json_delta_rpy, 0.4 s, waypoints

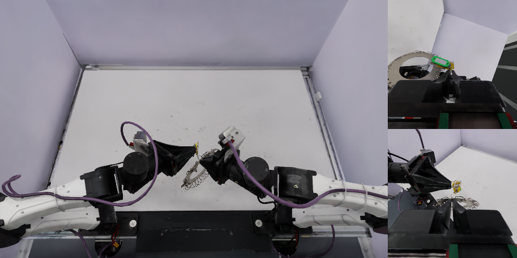R 123 -25 285, 63 74 -26, 71 -67 -20, 2. L 148 17 304, 70 -67 -23, 32 2 95, 3. Camera -172 9 946, 52 0 -86, -1 -100 0

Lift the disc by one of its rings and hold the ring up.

{"right": {"position": {"x": 4.6, "y": 4.1, "z": 10.6}, "rotation": {"roll": 2.2, "pitch": -0.9, "yaw": -0.2}, "grip": 0.00}, "left": {"position": {"x": 0.0, "y": 0.0, "z": 0.1}, "rotation": {"roll": -0.1, "pitch": 0.0, "yaw": 0.0}, "grip": 0.00}}
